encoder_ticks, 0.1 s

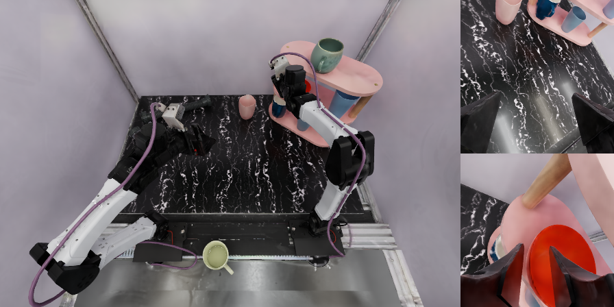R joints 15 105 88 -2 16 -26, 549 -222 267, 95 -3 -31, 13 -86 49, 32. L joints -34 50 55 -22 3 -24, 246 115 311, 76 -57 -29, -44 -80 41, 87. Camera -136 21 855, 51 0 -86, -2 -100 -2
2217,3244,3054,2023,2229,1756,32,1663,2617,2674,1793,2077,1770,87

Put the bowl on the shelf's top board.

2213,3242,3026,2045,2208,1750,32,1663,2617,2674,1793,2077,1770,87
